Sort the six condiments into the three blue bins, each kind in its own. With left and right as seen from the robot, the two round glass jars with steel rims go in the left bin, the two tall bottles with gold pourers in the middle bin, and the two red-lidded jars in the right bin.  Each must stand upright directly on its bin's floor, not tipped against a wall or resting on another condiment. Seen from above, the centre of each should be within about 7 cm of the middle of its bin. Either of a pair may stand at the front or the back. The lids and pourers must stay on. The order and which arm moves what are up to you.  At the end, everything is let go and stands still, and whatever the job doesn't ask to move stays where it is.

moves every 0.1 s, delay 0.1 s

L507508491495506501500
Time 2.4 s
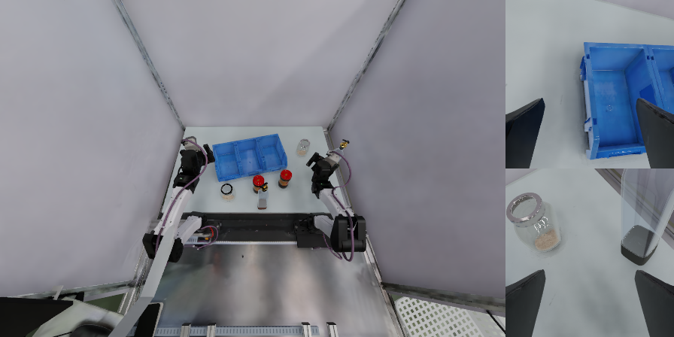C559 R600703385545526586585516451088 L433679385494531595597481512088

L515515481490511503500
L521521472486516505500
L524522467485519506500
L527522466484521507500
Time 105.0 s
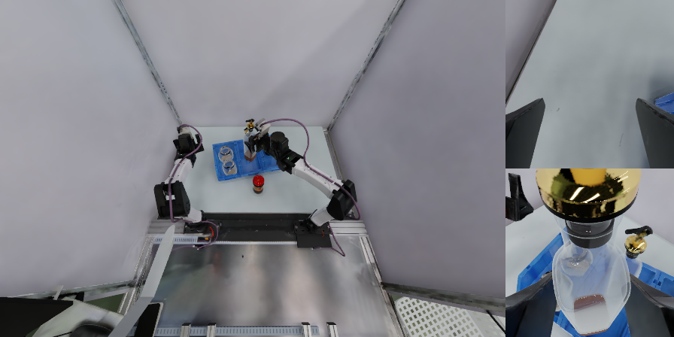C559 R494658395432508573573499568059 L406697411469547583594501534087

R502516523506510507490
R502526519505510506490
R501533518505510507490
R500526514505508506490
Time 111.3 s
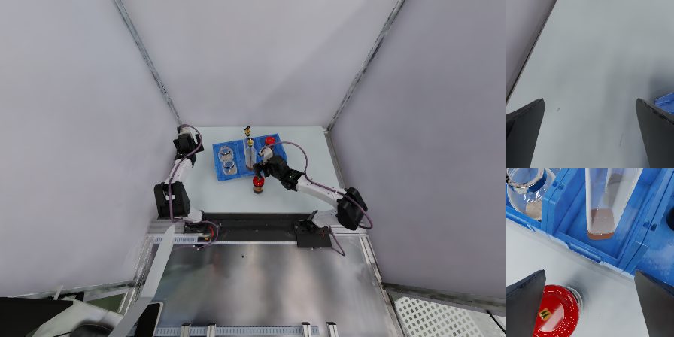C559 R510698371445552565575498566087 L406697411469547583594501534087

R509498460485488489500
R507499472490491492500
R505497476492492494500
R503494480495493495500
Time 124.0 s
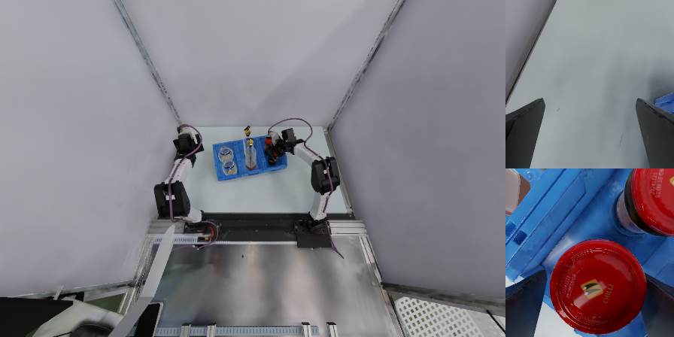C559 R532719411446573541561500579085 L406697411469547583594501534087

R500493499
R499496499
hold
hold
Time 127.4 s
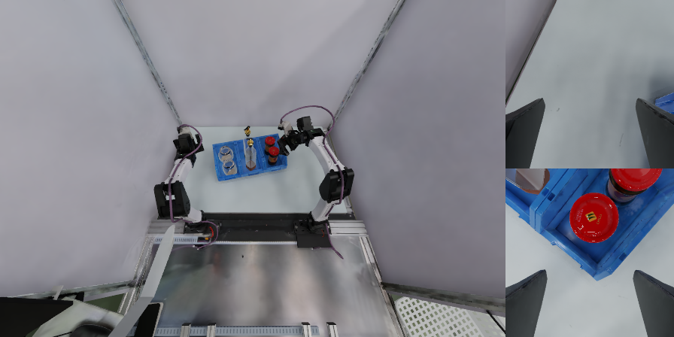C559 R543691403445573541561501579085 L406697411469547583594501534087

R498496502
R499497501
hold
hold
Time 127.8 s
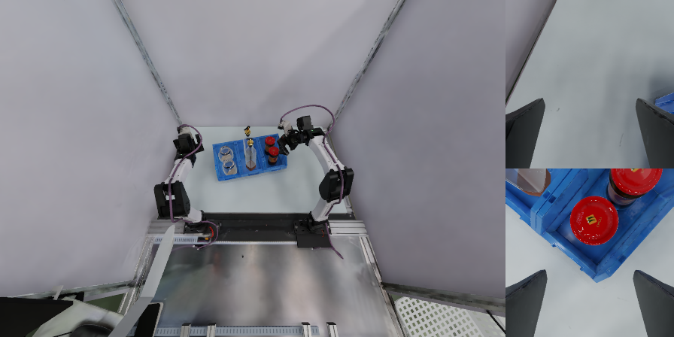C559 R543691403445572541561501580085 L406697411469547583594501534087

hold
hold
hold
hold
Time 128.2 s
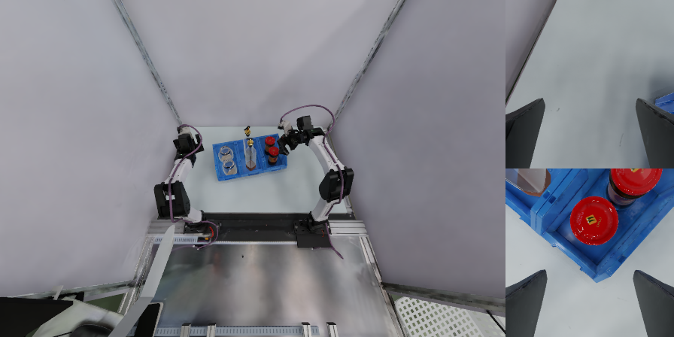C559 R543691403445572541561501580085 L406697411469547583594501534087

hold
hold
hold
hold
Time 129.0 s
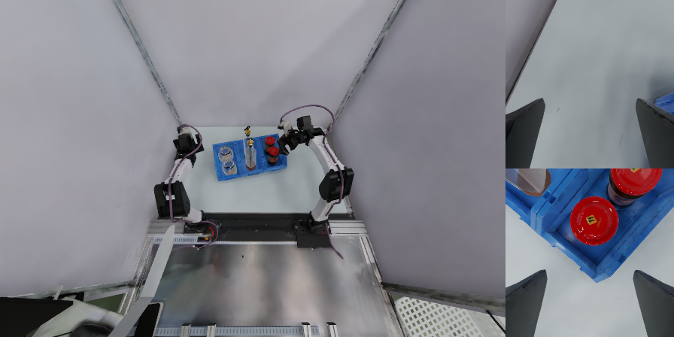C559 R543691403445572541561501580085 L406697411469547583594501534087

done
